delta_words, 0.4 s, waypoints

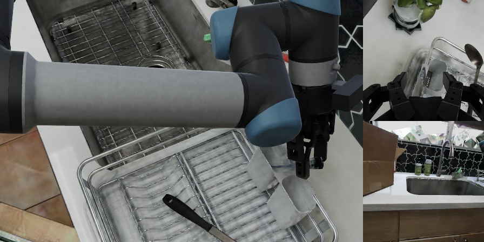R 230 700 303, 12 80 -59, -66 -39 -65, 60. Camera 1126, 0 88 48, 100 0 0

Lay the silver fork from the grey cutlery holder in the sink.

R down 1 away 1 tipnear 1 tipleft 1 open 1
